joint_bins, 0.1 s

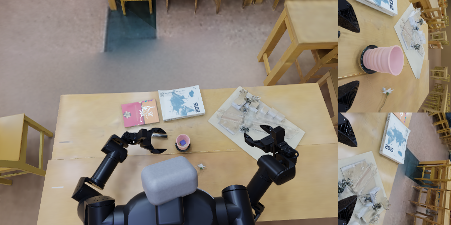R joints 3 -9 -47 -129 32 48 92, 381 -455 243, 76 29 -59, 36 -93 1, 92. L joints -19 31 -38 -84 11 1 -60, 392 -10 86, -3 -90 -43, -100 4 -2, 92. Camera 27 -9 1383, 39 -2 -92, -8 -100 -1

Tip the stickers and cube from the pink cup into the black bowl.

128 128 128 128 128 128 128 255 130 124 130 139 133 115 125 255
